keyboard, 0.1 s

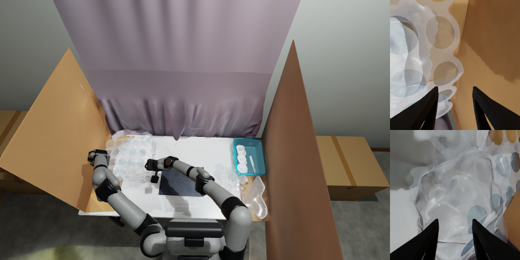R -274 1261 558, -64 74 20, -77 -62 -15, 39. L -570 1219 563, -34 91 25, -94 -33 -8, 40. Camera 1387, 2 83 56, 100 -2 0

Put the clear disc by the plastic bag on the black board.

R> d10 r11 s5 k1 e1 l1 z2 L> d2 r9 s3
